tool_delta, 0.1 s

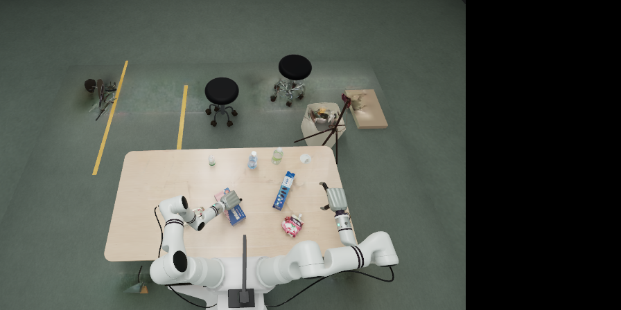R 448 1163 434, -53 77 36, -3 -44 90, 103, tips -28 72 135, -31 167 131, -37 89 85, -45 91 64, -61 91 54. L -11 1380 462, -13 99 9, 85 6 52, 98, tips -5 75 135, 5 162 135, 16 87 86, 30 90 69, 48 90 62. Camera 1440, 0 87 50, 100 0 0

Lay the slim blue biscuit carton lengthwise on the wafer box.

L504502491499500499505t500500500i500500500
